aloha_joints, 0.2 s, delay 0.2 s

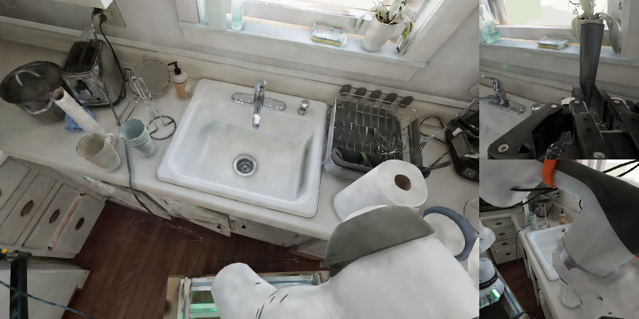R joints -59 13 -19 -105 86 89 68, 404 -518 361, 95 27 -14, 26 -96 -9, 14. Camera 103 36 809, 45 -3 -89, -4 -100 1
[-1.027, 0.235, -0.328, -1.834, 1.493, 1.561, 1.190, 0.17]

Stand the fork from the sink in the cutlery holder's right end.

[-1.085, 0.409, -0.329, -1.768, 1.531, 1.467, 1.223, 0.00]
